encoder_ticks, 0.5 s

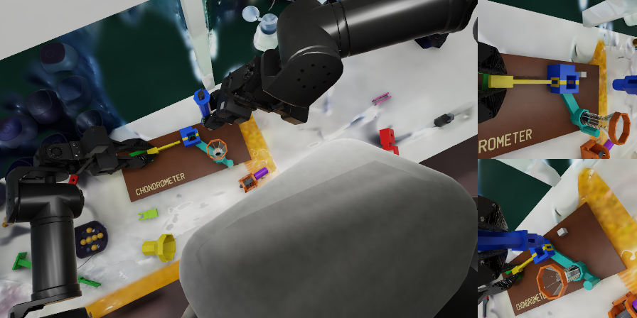R joints 83 -144 -72 -114 73 -41 25, 403 19 176, 24 44 -86, -87 50 1, 22. L joints -11 33 -11 -81 -11 -1 -81, 406 193 34, 0 -71 -70, -100 0 0, 16. Camera 145 34 873, 19 -7 -98, -34 -94 0
2992,408,1223,748,2884,1583,2332,22,1923,2425,1918,1126,1922,2041,1128,16

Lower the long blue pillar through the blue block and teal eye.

2973,308,1258,845,3140,1582,2013,0,1923,2425,1918,1126,1922,2041,1128,0
